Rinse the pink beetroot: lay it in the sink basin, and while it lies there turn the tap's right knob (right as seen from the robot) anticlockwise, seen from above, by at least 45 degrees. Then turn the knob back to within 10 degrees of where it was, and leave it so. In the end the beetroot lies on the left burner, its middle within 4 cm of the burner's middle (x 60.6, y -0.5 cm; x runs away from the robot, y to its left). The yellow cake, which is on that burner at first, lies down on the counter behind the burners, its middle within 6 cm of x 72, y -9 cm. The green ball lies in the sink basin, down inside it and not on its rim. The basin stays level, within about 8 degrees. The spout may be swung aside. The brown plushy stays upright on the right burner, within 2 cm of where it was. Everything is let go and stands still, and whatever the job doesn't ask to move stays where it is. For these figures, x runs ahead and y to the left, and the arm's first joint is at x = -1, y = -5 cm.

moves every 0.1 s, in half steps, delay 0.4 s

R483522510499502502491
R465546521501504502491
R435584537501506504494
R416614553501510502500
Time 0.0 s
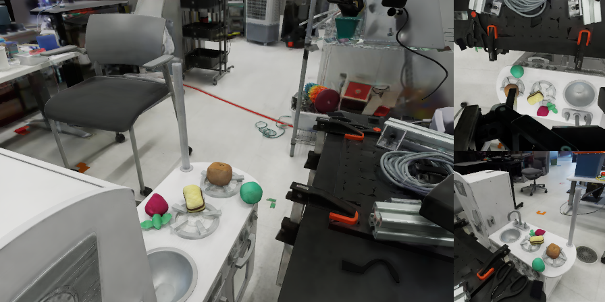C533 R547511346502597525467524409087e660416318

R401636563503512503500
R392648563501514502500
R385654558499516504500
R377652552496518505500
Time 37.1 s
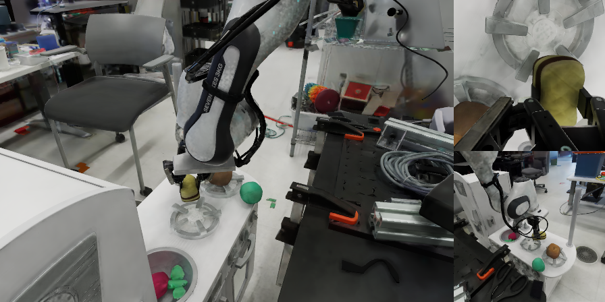C533 R475633408485598514405489470042e545483364

R509490498
R504496499
hold
R500506500
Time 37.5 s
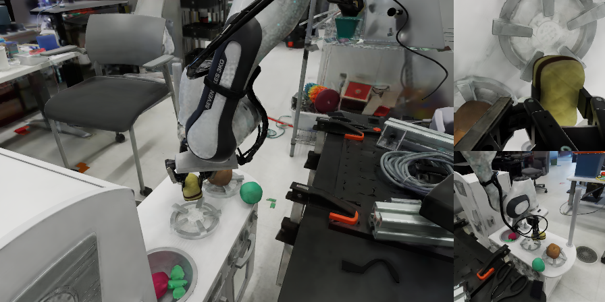C533 R477631408486598513405490470042e546480364

R498506501
R496506501
R496504501
R496504501
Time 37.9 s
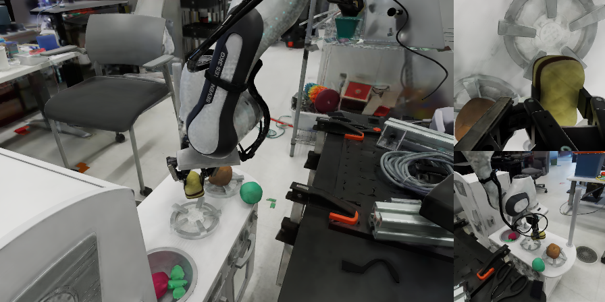C533 R478630407487598513405491470042e546478364

R496504501
R496504501
R496504501
R479510523499496502490
R462514543499492502490
R437530575499480502490
R419546601499472502490
R422566596499474504490
R429582579496480505490
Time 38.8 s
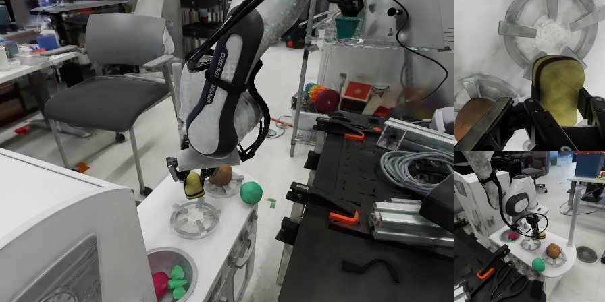C533 R476630410487598513406492467042e546482366

R449584546496488505490
R460580522498494508490
R469564508498498508490
R473548500498498508490
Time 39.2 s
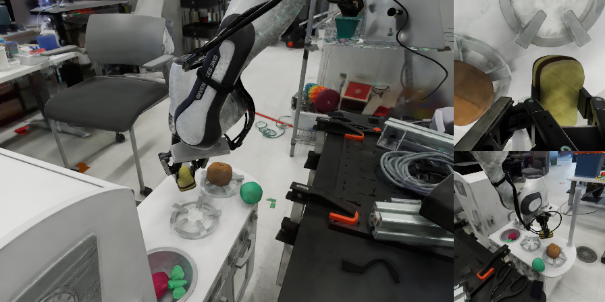C533 R468636422488599511411494455042e549494371

R476528503498500506490
R479512507496500505490
R484506506
R488504507
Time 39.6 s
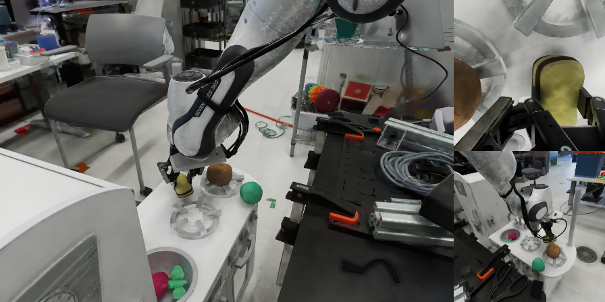C533 R467645423486598511412493453042e551506372

R492504506
R493506504
R495506503
R498504501
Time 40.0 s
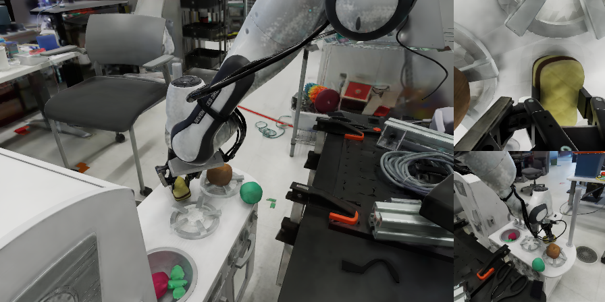C533 R465646424486598511412493453042e553510372

hold
hold
hold
hold
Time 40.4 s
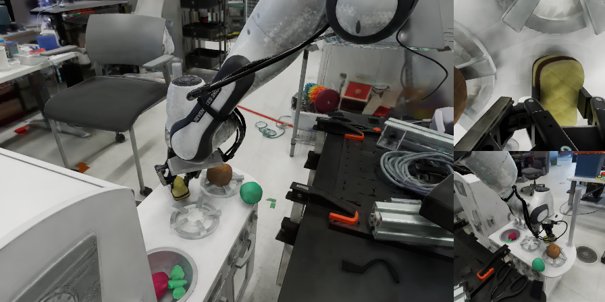C533 R464646424484598510412491453042e554511372

hold
hold
hold
hold
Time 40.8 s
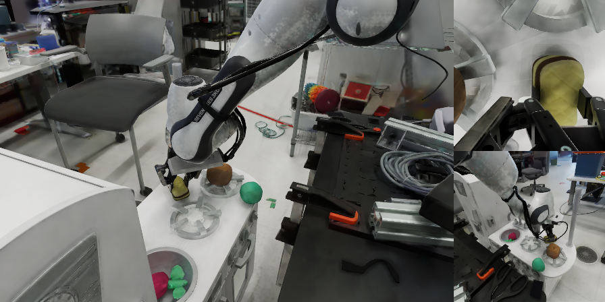C533 R464646424484598510412490453042e554512373

R501500498500500500532
R502500499500500500532
R502500499500500500532
R502500499500500500524
R500498500502500501515
R499496502502500501506
R499496502
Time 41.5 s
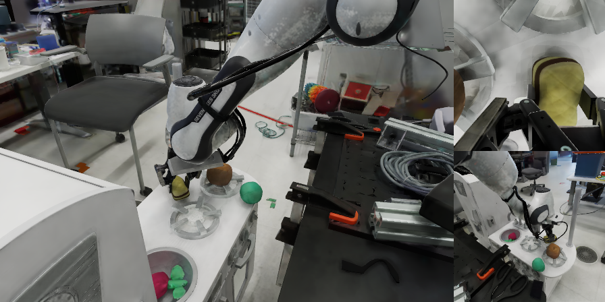C533 R464647424484598509412490453063e554512373

R499496502
R499496502
R499496502
R499496504
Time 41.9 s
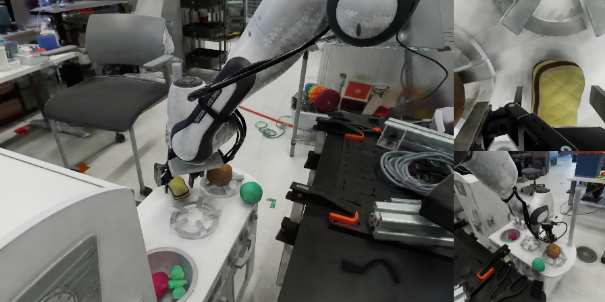C533 R464647424484598509412490453074e554512373

R501496504
R501496504
R504466501
R507438498
R509420461501490498500
R514414423499478496500
R517434378500456494500
R520454345500442492500
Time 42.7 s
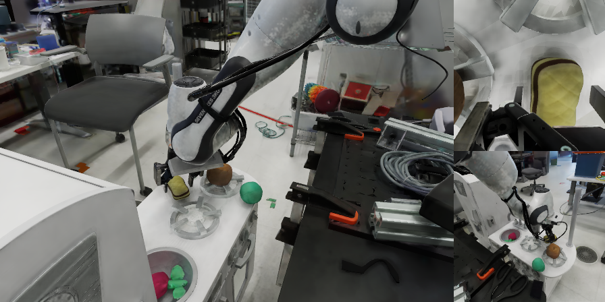C533 R463645424482598511412490453074e553508372

R521476342502432494500
R520490352502428494500
R518498372504426495500
R511500389503426497500
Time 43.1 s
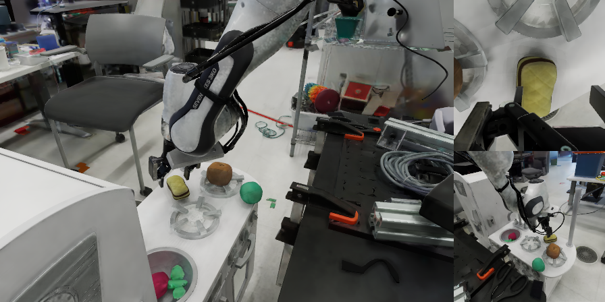C533 R463635413482598510421492439074e549494370

R505500395503426497500
R500500398502426499500
R497504389504426499500
R495508380504426499500
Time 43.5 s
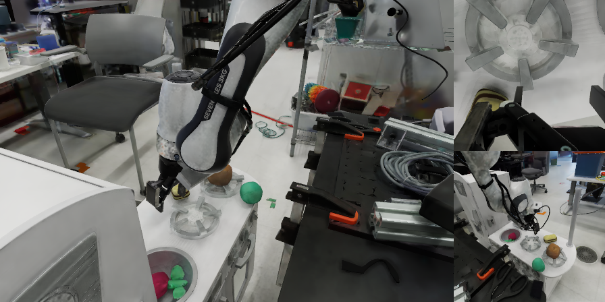C533 R465635391482598506449496414074e546486366

R494512371504432499500
R490514368502440499500
R489512393502454501500
R488512419501468502500
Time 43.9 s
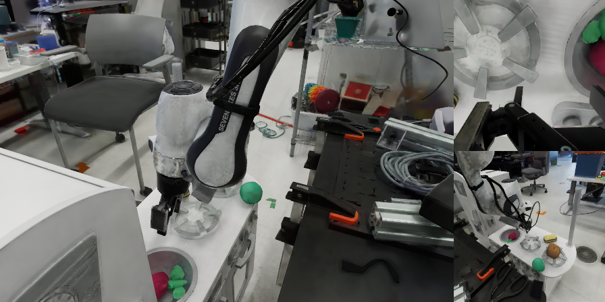C533 R466636375483598501485498401074e545485363

R489510459501482502500
R487508486499490502500
R487506502
R487506509
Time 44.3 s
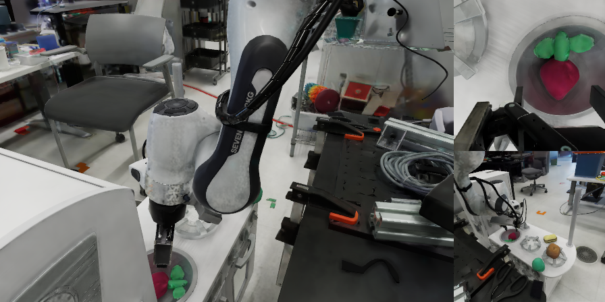C533 R466638355484599498513500401074e543485357

R488506507
R488506507
R486506504
R487506501
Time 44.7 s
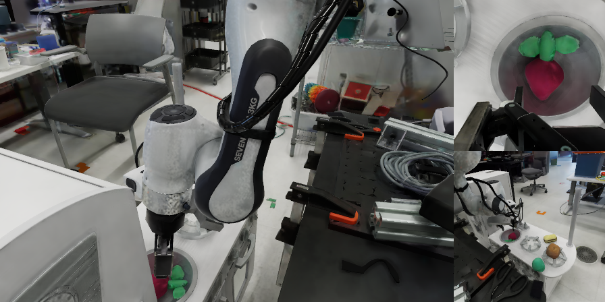C533 R466638353484599498516500401074e543485356

R488506499
R490508497
R494506498
R498504499
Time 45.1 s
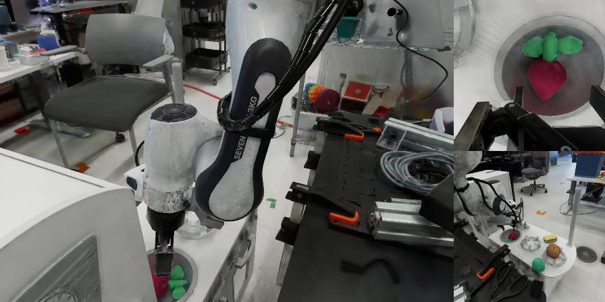C533 R466638354484599497516500401074e543485356

hold
hold
hold
hold
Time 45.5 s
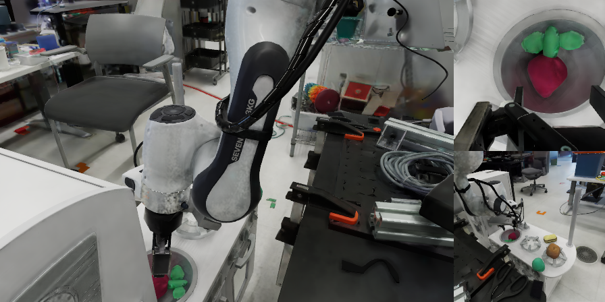C533 R464639354483598497516500401074e543487357

R494528498500504500500
R488556499500508500500
R482588497500510500500
R476610495498512499500
R475606493500510500500
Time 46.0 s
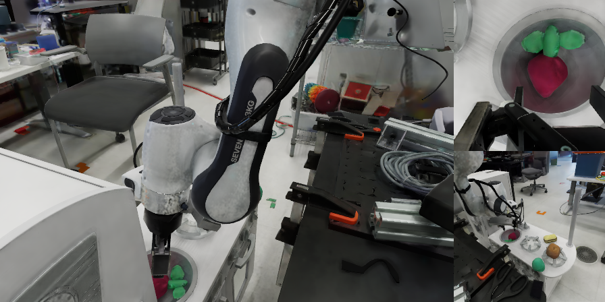C533 R464640354483598497516500401074e543490357

R473592492499510502500
R474568495499508502500
R474550495499506502500
R478528496
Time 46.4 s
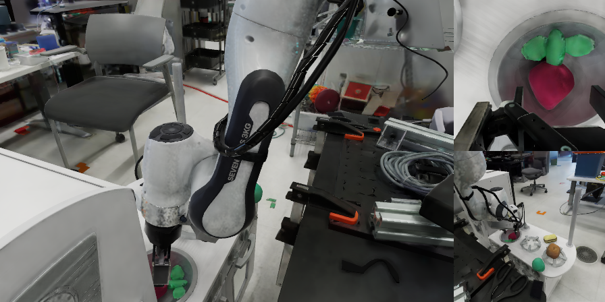C533 R463651354484599497514499401074e544499356

R483516495
R488508492
R492504491
R495502490501502498460
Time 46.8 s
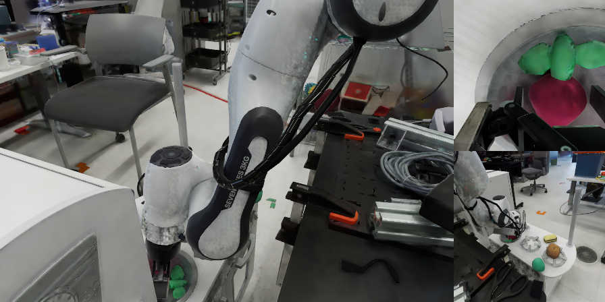C533 R462660354483599497512499401074e547510355

R496502491501502498460
R496502491501500498460
R499502496500500500460
R500502500502500501460
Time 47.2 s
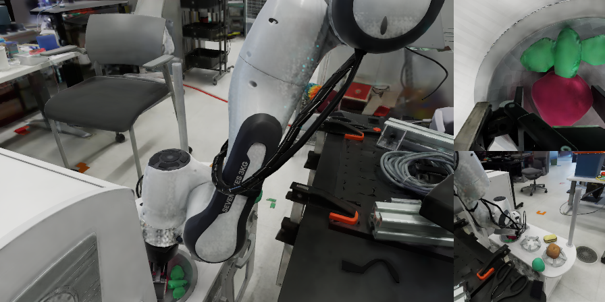C533 R460660354483598497511499401065e547513354

R501502504502500501460
R500502506502500501460
R500500506
R501500504
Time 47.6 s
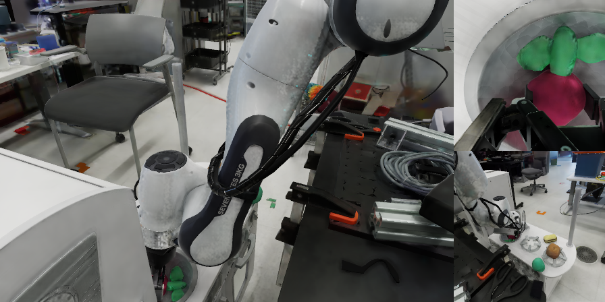C533 R460660353483599497511498401054e547513353

hold
hold
R506474502
R513448504
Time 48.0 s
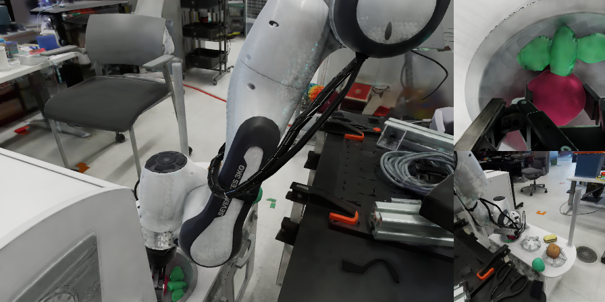C533 R460661353483599497511499401054e547513353

R523416507
R537386509
R548372508
R558366507497502495490
R558396502497502495490
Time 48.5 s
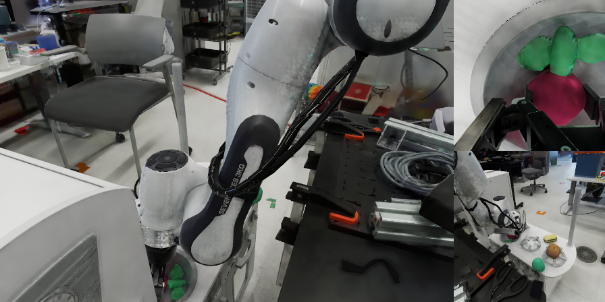C533 R459658354482598498512500401054e546509354

R555428497497502495490
R548458493
R541476489
R532484489
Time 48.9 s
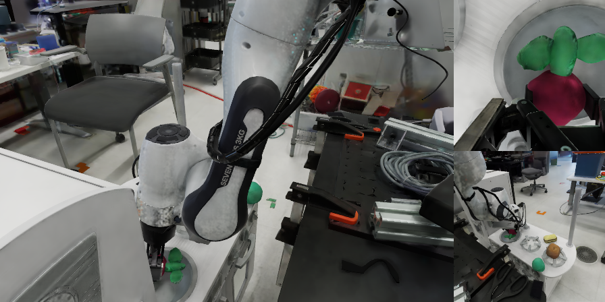C533 R460644356481598499512501401054e544496355

R526484491
R523486492
R523490494
R520496495
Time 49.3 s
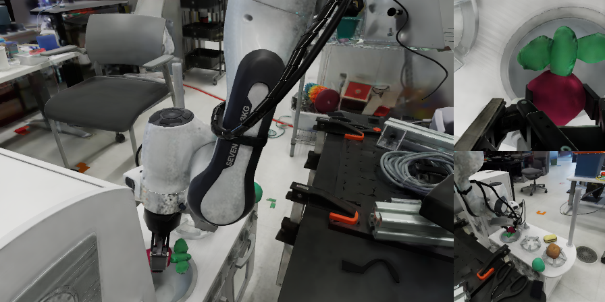C533 R464640356482598498511500401054e543488356

R514502496
R507504496
R501506496
R497504497
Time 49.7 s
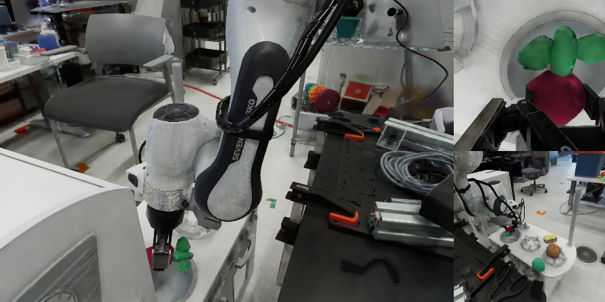C533 R466638356483598498511500401054e543485356

R492504498
R492504498
R492504498
R492504498
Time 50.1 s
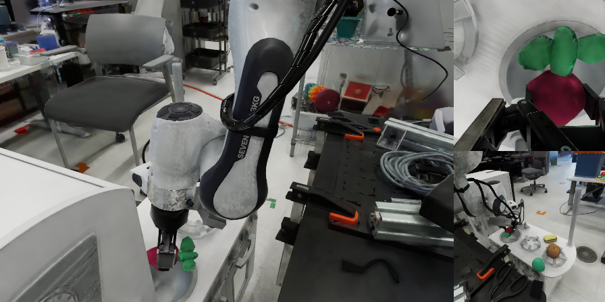C533 R467638356483599498511500401054e543484357

R494504500
R494504500
R495504503
R496504501
R498506501
R500506500
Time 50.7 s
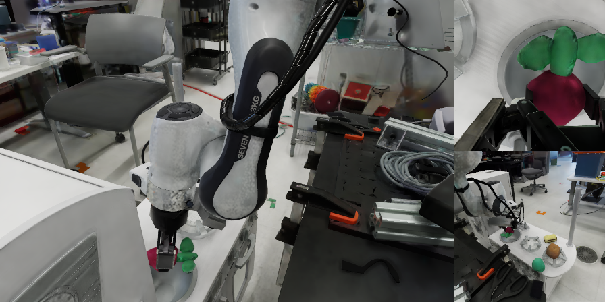C533 R467638355483599498511499401054e543484357

R500506500
hold
hold
hold
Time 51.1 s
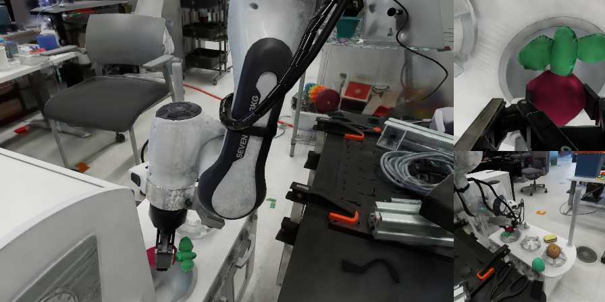C533 R466638356483598498511499401054e543485357

hold
hold
hold
hold
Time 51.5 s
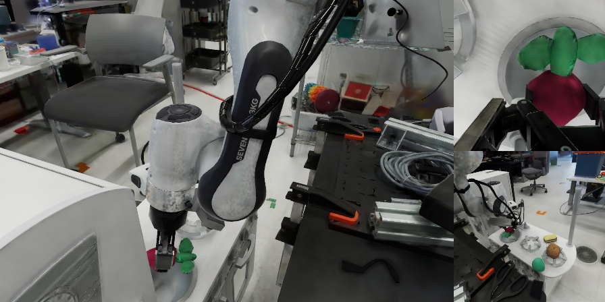C533 R466639356483598498511499401054e543485357

R509488528
R517478557499500502490
R530464606500500508490
R541448645498498514490
R554448667497498518490
R563452672497498518490
R558484639497498516490
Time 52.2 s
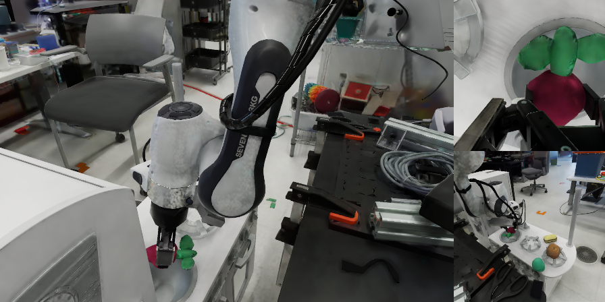C533 R467638362481598498510500401054e545485362

R546514601496498513490
R526536541497498510490
R506552500498496508490
R491550481498496506490
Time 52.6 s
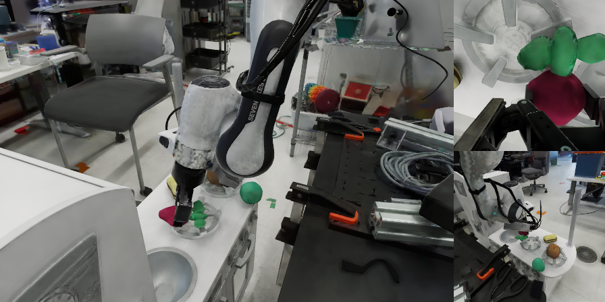C533 R473634391473596498510501400054e552484378

R483544479
R484528489
R486514498
R489506501
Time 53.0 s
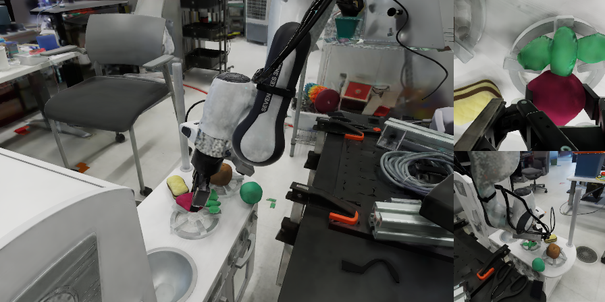C533 R479639397471596496510499400054e558488387

R492502500
R494502498
R497504497
R497504497
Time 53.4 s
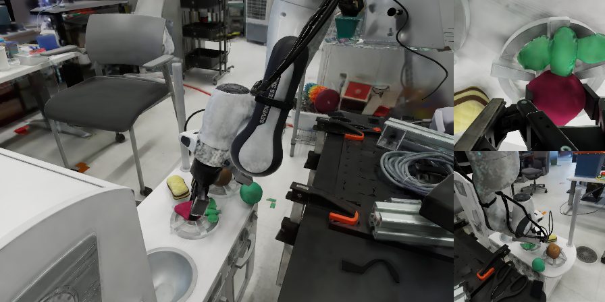C533 R477642396470595495510498401054e558492387

R497502497
hold
hold
hold
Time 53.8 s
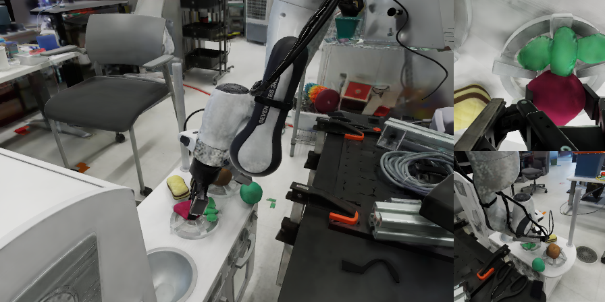C533 R477642396470595496511499401054e558492387

R503504503
R503504503
R503502503
R503502503
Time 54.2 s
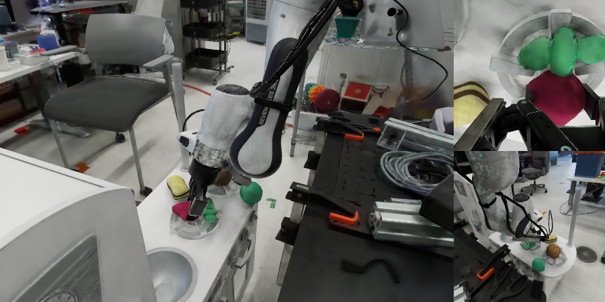C533 R476642395469595495511499401054e558493386

R503502503
R503502503
R503502503
R503502503
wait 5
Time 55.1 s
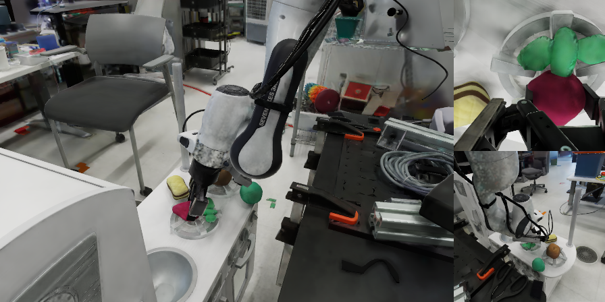C533 R476642396469595496512500401054e558493386

R501500498500502500524
R501500498500502500524
R501500498500502500524
R499498498500500500517
R492492498500500500508
R492490500
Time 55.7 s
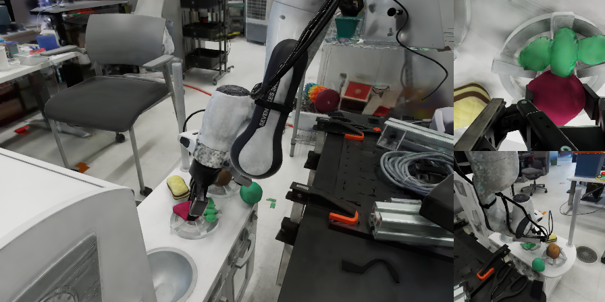C533 R477643396469595496511500401061e558493386

R492490500
R496492499
R500494500
R502494501
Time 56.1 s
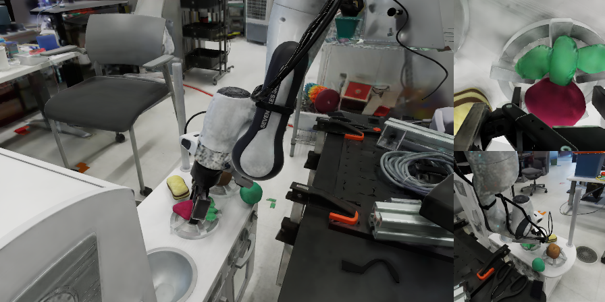C533 R477643396470595496511500401078e557493386

R502494501
R502496501
R514472496
R525448493
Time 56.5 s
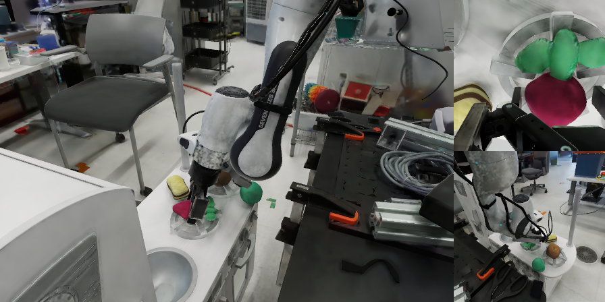C533 R476643396469595497511500401078e557493385

R558434508498504491509
R590426528498510485509
R620434553495518467506
R641444566492526454500
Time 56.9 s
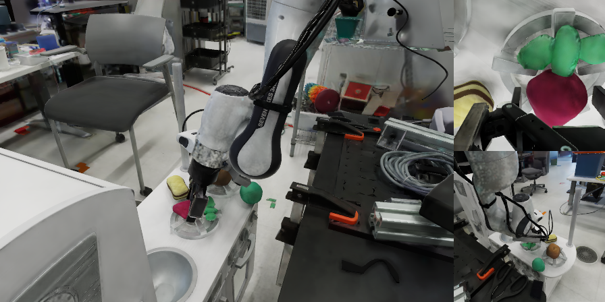C533 R476641396469595497511500401078e557490386

R645456569489532443500
R639460565490534441500
R627468558490530447500
R618476553492526454500
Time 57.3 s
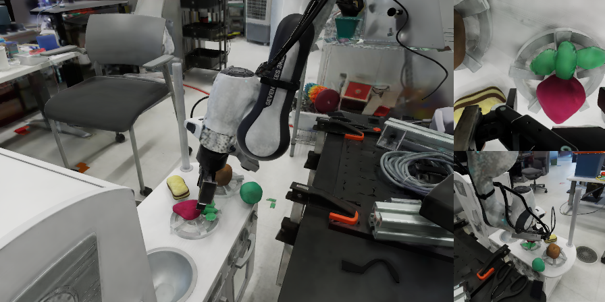C533 R490633405483599498501498400087e560478388

R596486542493518467500
R575494534494512477500
R546498520496508486500
R527500508496504491500
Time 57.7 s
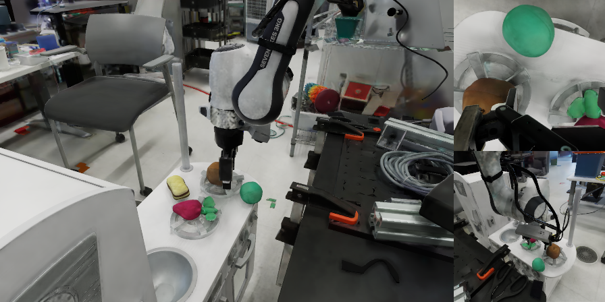C533 R506628414506600495486496401087e563471391

R513500499497502495500
R507500496
R505500497
R505500497
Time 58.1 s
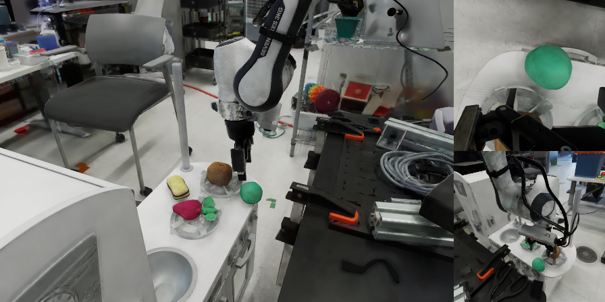C533 R514628419514599493480496402087e565468392

R505498497
hold
hold
hold
hold
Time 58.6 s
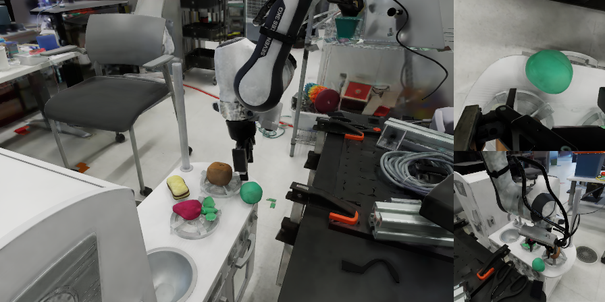C533 R515628418515599492479496402087e565468392

hold
hold
hold
hold
